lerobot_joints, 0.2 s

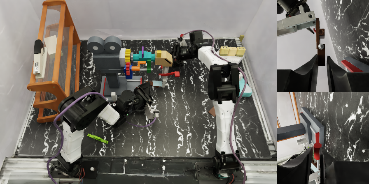R joints 7 143 118 -33 -57 31, 510 -94 78, 19 87 -46, 0 -47 -88, 13. L joints -42 115 39 64 5 100, 376 -13 77, 66 -72 -22, -3 26 -96, 13. Camera -172 -4 921, 52 4 -85, 2 -100 -4
{"right_j1.pos": 6.6, "right_j2.pos": 143.4, "right_j3.pos": 118.1, "right_j4.pos": -33.0, "right_j5.pos": -57.4, "right_j6.pos": 30.9, "right_grip.pos": 15, "left_j1.pos": -42.1, "left_j2.pos": 115.3, "left_j3.pos": 39.1, "left_j4.pos": 63.8, "left_j5.pos": 4.6, "left_j6.pos": 100.0, "left_grip.pos": 15}

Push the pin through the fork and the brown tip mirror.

{"right_j1.pos": 6.6, "right_j2.pos": 143.4, "right_j3.pos": 118.1, "right_j4.pos": -33.0, "right_j5.pos": -57.4, "right_j6.pos": 30.9, "right_grip.pos": 0, "left_j1.pos": -39.5, "left_j2.pos": 114.8, "left_j3.pos": 41.8, "left_j4.pos": 60.9, "left_j5.pos": 12.7, "left_j6.pos": 100.6, "left_grip.pos": 0}
